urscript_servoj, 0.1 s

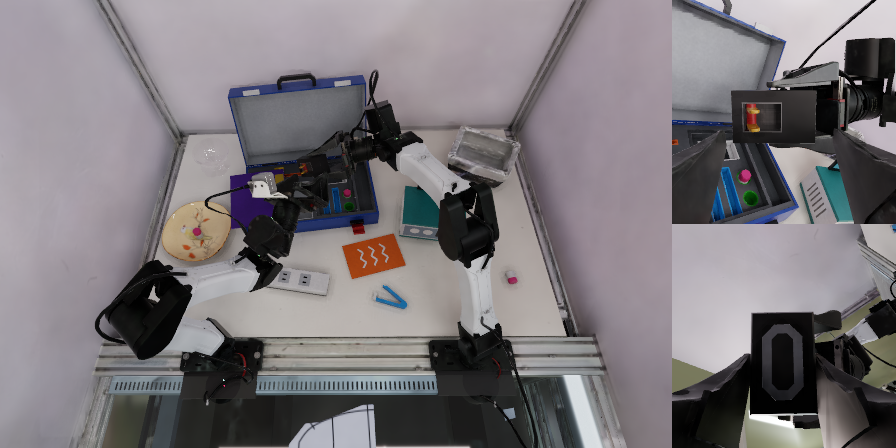R joints 25 125 108 -20 -65 92, 394 63 261, -8 97 -25, -57 -24 -79, 46. L joints -42 80 31 64 -27 -22, 349 84 266, 94 -22 24, -32 -81 49, 84. Camera -179 -3 962, 50 3 -86, 0 -100 -3
servoj([0.4338, 2.1795, 1.8923, -0.3511, -1.1381, 1.6102]) # right
rq_move(117) # right
servoj([-0.7358, 1.3983, 0.5478, 1.1191, -0.4741, -0.3895]) # left
rq_move(0) # left

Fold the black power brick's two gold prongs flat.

servoj([0.4369, 2.1674, 1.8726, -0.3252, -1.1327, 1.6285]) # right
rq_move(255) # right
servoj([-0.7617, 1.4356, 0.6016, 1.1379, -0.4954, -0.3697]) # left
rq_move(1) # left
